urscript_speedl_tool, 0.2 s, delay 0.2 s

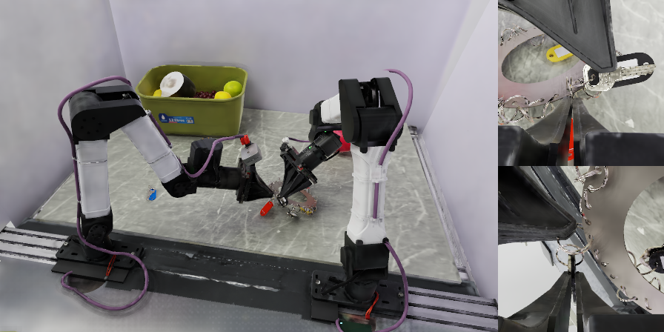R 90 610 653, -75 58 -31, 58 81 9, 4. L 52 617 662, 97 21 11, 12 -1 -99, 2. Camera 705, 0 62 78, 100 0 0

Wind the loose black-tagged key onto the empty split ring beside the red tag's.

speedl(in_tool([0.004, 0.001, -0.012, 0.00, 0.00, 0.00]), a=5) # right
rq_move(255) # right
speedl(in_tool([0.000, 0.000, 0.000, 0.00, 0.00, 0.00]), a=5) # left
rq_move(255) # left
